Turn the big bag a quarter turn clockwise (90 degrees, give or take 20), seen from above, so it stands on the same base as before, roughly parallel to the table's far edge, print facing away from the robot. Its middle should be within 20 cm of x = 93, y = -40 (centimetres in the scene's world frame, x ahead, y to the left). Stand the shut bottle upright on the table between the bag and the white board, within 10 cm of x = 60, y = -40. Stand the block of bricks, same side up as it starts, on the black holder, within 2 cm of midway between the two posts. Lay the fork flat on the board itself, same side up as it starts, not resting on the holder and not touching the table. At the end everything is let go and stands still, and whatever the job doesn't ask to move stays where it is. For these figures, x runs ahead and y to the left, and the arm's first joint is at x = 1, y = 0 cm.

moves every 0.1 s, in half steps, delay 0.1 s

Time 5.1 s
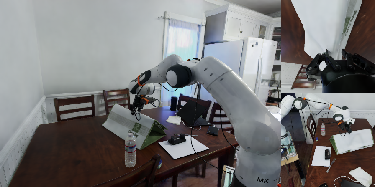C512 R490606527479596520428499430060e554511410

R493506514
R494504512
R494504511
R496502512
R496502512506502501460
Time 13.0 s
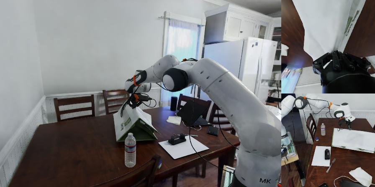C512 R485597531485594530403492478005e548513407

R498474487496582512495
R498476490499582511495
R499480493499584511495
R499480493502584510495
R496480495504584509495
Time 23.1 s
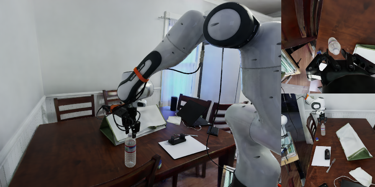C512 R488601428503600500435502576058e562474360

R492506507499496506500
R493506505499496506500
R493504505499496506500
R493504505499496506500
R493504505499496506460
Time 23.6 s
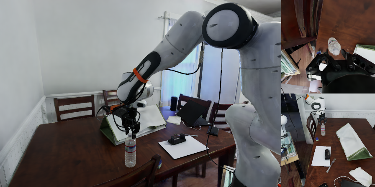C512 R487602428502600500435502576058e561474360

R495504504500496504460
R498504504501498503460
R500502500499500502460
R501502498499500502465
R501502498500500500471
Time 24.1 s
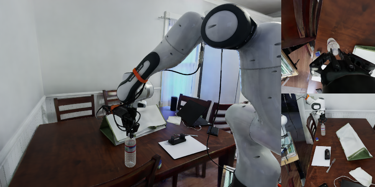C512 R486602429500600500434500575029e561474360

R502502496500500500472
R502502496500500500472
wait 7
R503482499
R503460499
R515446515
R525432531
R547434565
R566442593
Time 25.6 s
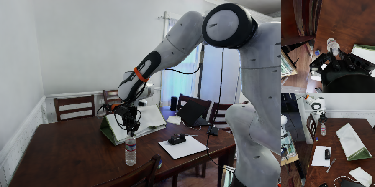C512 R488600432500600501433499574029e562474361

R581452617
R586458628
R581462630
R574466631
R568470633
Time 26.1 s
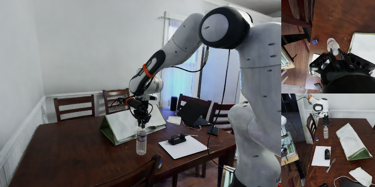C512 R504597452499600501434499575029e565474366

R567474636
R566474638
R565476640
R562476641
R562476641
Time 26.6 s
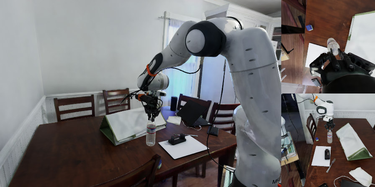C512 R521597476499600501435499576029e560479375

R560476640
R560476640
R547484622
R538492605
R516504574
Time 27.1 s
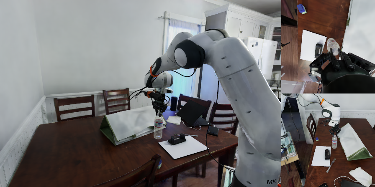C512 R536597499499600501435499576029e556487388

R501512550
R490510528
R484504519
R484494514
R485498508
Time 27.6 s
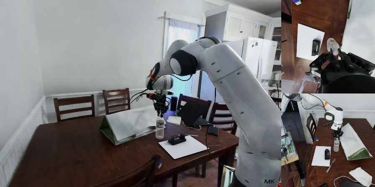C512 R539602507500600501434499576029e554493395

R488502505
R487504504
R487504504
R487504504
R487504504
R487504504
R489504503
R490504502
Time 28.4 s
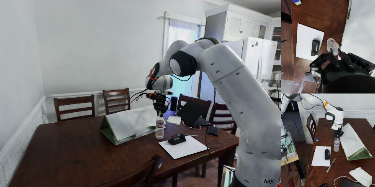C512 R539602507500600500434500575029e554494395

R493504501
R496504500
R496504498
R496504498
R496504498
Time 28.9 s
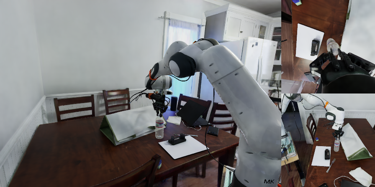C512 R538602508500600500433500575028e554495396

R497504496
R499504497
R499504497
R499504497
R499504497
R499504497
R499504497500500500526
R499504497500500500526
R499486497500500500526
R503464499500500500518
R503430495500500500508
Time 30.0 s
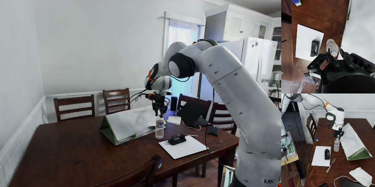C512 R537603508499600499433500574050e554495396

R505404487
R509416457497496501506
R509434430496494500506
R507476387494490499506
R507514353491486500500
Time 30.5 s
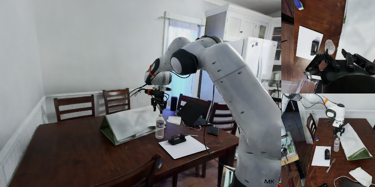C512 R534594506497600499432499573061e555491393

R506540327490480502500
R508552317492478503500
R507554310493476505500
R503554308494476508500
R501552307493476510500
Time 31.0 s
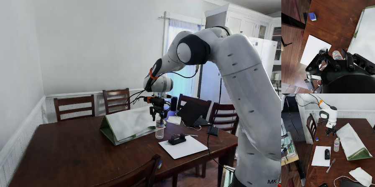C512 R531606480497600491424503565060e558483383

R501550307494476511500
R501550311494476512500
R499550312494476512500
R498542330495480513500
R498536348495482513500
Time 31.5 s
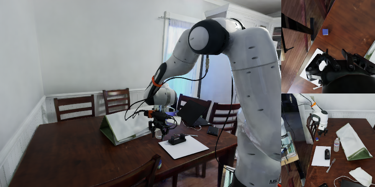C512 R529620448495599484415504553060e564477375

R500522383498486512500
R501510411499490511500
R505496444502494510500
R507488465503496508500
R507482479503498506500
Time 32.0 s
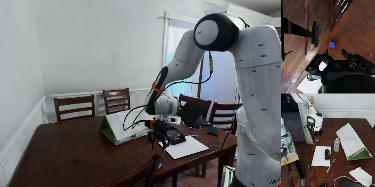C512 R527627431492598480412503547060e565475372

R507480483
R507482483
R507482483
R506484485
R506486489
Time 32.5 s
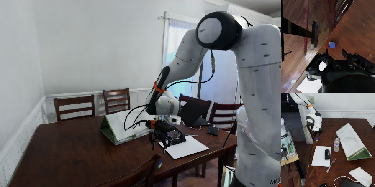C512 R528626430491598481411501546060e567474372

R505488496
R504494500
R503498504
R502502505
R502504505
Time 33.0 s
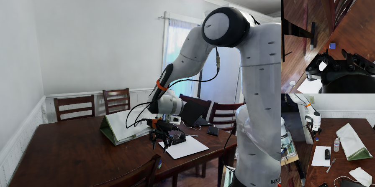C512 R528624428489598481411499546060e570473370

R500504504
R500504504
R500504504
R500504504
R500504504
R500504504
R497522501499504497500
R495540497
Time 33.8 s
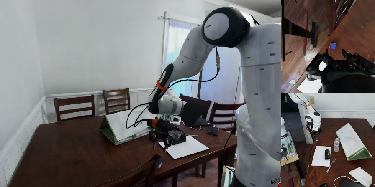C512 R529624428490598481411499546060e569473370

R490566493498508499500
R485586490500510500500
R489584492500508500500
R493576496
R493558501499504502500
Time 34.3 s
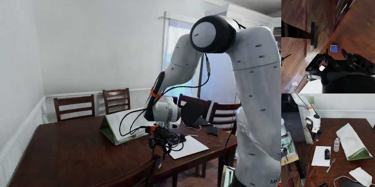C512 R528635426491598482413501550060e561477372

R491542504
R491530504499504506500
R492522503499502506500
R493516501499502506500
R493512501499502506500
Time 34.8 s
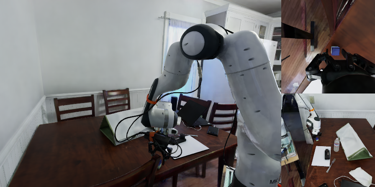C512 R527642426492598482414502551060e554482375

R493508501499502506500
R493508501499502506500
R495506502
R496506500
R497506501498500504460
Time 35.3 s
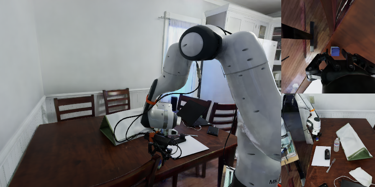C512 R527643426490598482415501552060e553483376

R497504501499500502460
R497502501499500502460
R496502498500500500460
R499500497500500500464
R499500497500500500469
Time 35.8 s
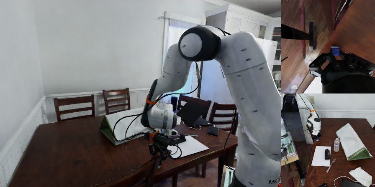C512 R527643426489598482415500552032e553483377

R501500498500500500469
R501482498500500500469
R501464498
R509434509500502500490
R518408518500506500490
R540408541497514501490
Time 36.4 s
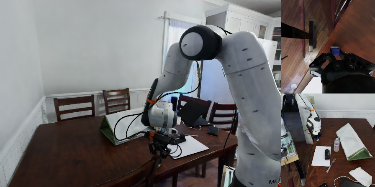C512 R527641429489598484414499551032e555482376

R557418555495522502490
R581438578493528501490
R595452599494532499490
R600460615494534499490
R599464626492536498490
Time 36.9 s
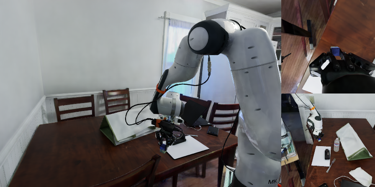C512 R539629445486598487422497563032e564478378

R599470630493534496490
R599476635494534495490
R601480636492534494490
R598484637492534494490
R590488626491532495490
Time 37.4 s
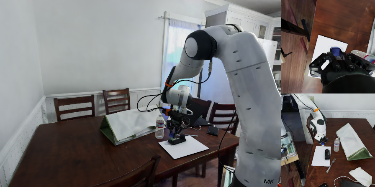C512 R558623471481598490438496578032e566481388

R579492616491530495490
R558518589490524497490
R537542567492520498490
R516562538493514496490
R502574517493508496490
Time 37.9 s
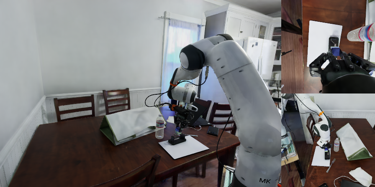C512 R572624490480598492450497587032e566490399

R496566507493504496490
R497552505
R500536509
R502524510
R503516508
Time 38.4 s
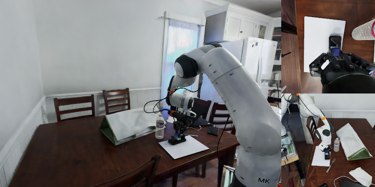C512 R572635490482598489452501588032e563497405

R503510508
R502508505
R502506505
R502504505
R502504505
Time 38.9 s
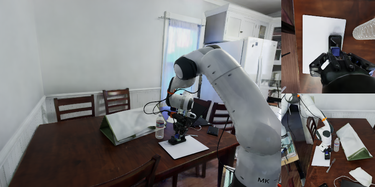C512 R572638491481598489452501588032e563499407

R502504505
R503504504
R501504503
R502504501
R502504501
R502504501
R502504501
R503504499
R503504499
R503504499
R503504499
R503504499500500500516
R503504499500500500516
R503484499500500500516
R503460499500500500509
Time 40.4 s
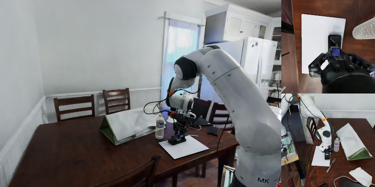C512 R572639491482598490452500588043e563499407

R503416504
R505380503500502500500
R520376508498510499486
R531386509495518497486
R564426524496530491489
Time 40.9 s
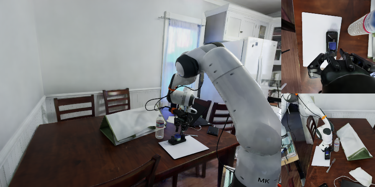C512 R576629496484598493453498588040e564497406

R591460541494540486500
R614488557496548482500
R633504574496554478500
R628512575498550478500
R617512574499546481500
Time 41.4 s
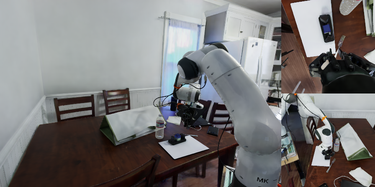C512 R595625507491600499477499597034e567499409

R584506560498536486500
R558496548498530490500
R525488529497520494500
R506480514496512498500
R494476503496508500500
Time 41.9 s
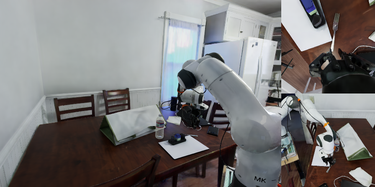C512 R611629517500600501495499600034e570509417

R490474497495506502500
R491472495495506502500
R492472494495506502500
R495476493497504501500
R493482492
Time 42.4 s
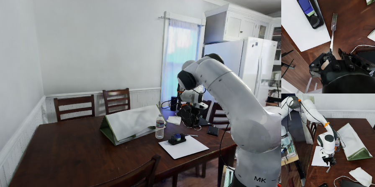C512 R611628518500600501497499600034e570510418

R492490489
R492492489
R496494491
R500496491
R502498492
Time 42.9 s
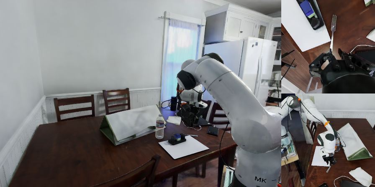C512 R610627518500600500498500600034e569509417

R501498494
hold
hold
hold
hold
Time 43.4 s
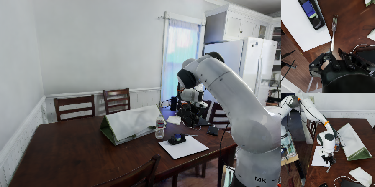C512 R610626517500600499499501600034e569508417

R501502503
R501502503
R501502503
R501502503
R501502503
R501502503
R503520504
R503536504
R505562503
R511584506
R513588509500502500500
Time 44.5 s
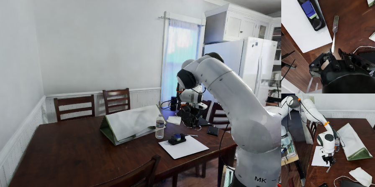C512 R609630516500600499498501600034e569509417

R514586512
R511570517
R509556523
R507544526
R505536525
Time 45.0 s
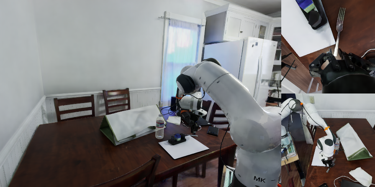C512 R610642514501600498499502600034e570515420

R506532523
R506530523
R507528522
R507526522
R507524522
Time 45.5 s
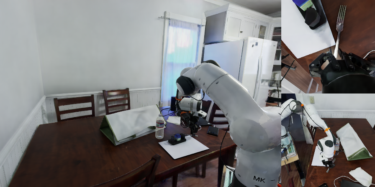C512 R610644515501600498499502600034e570517421

R506520519
R506520519
R506518519
R506518519
R507516517
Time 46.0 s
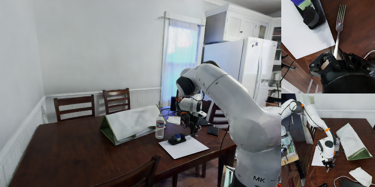C512 R610645515500600499499501600034e570518422

R505512512
R501508507
hold
R496500498
R498500495
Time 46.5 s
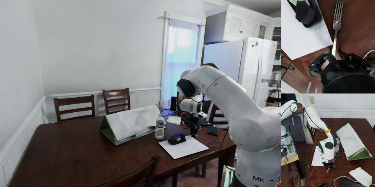C512 R611647518500600500499500600034e571521423

R498500495
R498500495
R498500495
R498500495
R498500495
R498500495
R498500495
R498500495498500499466
R498500495498500499466
R499502493498500499469
R500502491498500499479
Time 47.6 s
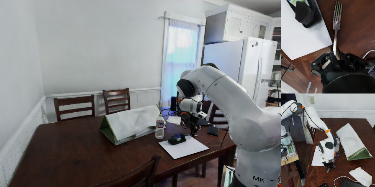C512 R611647518500600500499500600019e571521423

R500502491498500499484
R500502491498500499484
R500502491498500499484
R500502491
R500502491
R500502491
R500502491
R500502491
R500502491
R500502491
R500502491
R500502491
R500502491
R500502491
R500502491
R500502491
R500502491
R500502491
R500502491
R500502491
R500478491
R500452491
R499432493
R500414500
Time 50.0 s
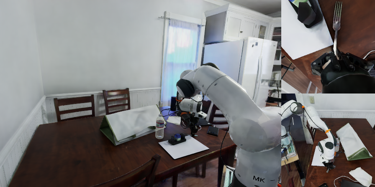C512 R611646517500600499499501600017e571520423

R500422504
R500438504
R501456503
R504468502
R503472504
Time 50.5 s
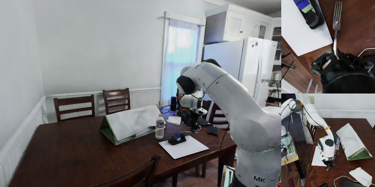C512 R610639517499600499498501600017e570516421

R502474505
R500480504
R501488503
R502496501
hold
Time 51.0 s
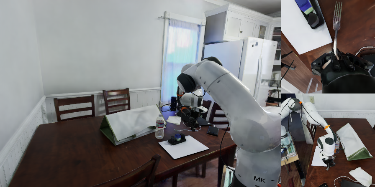C512 R610636517500600499498501600017e570513420

R501504503
R501504503
R502504505
R503504504
R503504504
R503504504
R503504504
R503504504
R500484496
R498466487500496500490
R488438458500488500490
R478414430501480503490
R461424389500468504490
